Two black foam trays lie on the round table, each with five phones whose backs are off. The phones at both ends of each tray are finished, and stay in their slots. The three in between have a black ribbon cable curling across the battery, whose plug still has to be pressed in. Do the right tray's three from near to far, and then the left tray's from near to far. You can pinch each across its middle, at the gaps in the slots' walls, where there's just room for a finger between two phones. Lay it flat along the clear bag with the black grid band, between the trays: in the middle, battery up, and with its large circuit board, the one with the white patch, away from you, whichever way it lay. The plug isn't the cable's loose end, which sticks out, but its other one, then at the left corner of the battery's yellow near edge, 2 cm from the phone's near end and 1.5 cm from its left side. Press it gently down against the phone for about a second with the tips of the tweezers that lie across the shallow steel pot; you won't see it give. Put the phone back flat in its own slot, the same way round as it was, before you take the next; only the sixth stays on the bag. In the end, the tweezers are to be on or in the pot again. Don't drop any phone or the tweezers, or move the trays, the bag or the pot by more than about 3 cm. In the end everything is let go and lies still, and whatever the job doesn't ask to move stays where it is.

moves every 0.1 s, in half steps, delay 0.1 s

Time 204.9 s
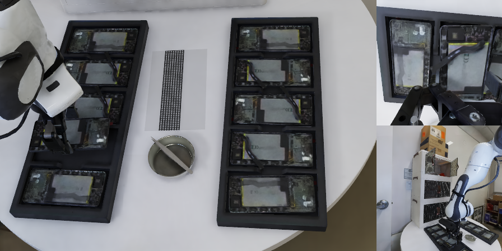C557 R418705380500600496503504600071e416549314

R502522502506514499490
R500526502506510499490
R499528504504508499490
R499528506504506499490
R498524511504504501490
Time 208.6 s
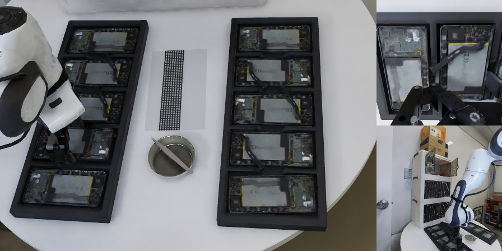C557 R418712380500600498511502599071e415554317

R500508502
R500504502
hold
hold
hold
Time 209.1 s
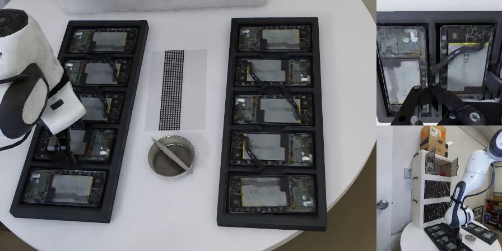C557 R418714381500600498511502599071e415555318

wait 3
R500502498
R502506498
R502506498
R502506498
R502506498500500498514
R502504498500500498511
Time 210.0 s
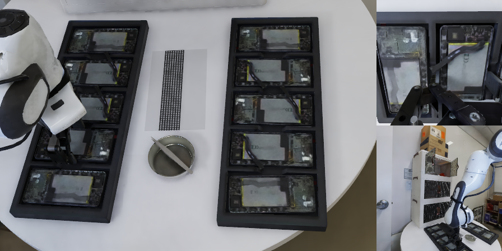C557 R418714380500600498511502599071e415556318

R502504500502500498511
hold
hold
R499502496
hold
